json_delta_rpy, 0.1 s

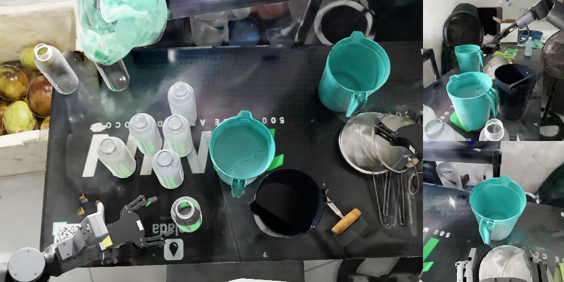R 463 -322 239, 78 23 -58, 28 -96 -1, 70. L 234 193 236, 43 -82 -39, -88 -47 0, 70. Camera 130 79 1138, 29 1 -96, 3 -100 0

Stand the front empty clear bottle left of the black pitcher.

{"left": {"position": {"x": -1.0, "y": 2.1, "z": 0.4}, "rotation": {"roll": 0.2, "pitch": 0.1, "yaw": -0.1}, "grip": 1.00}}
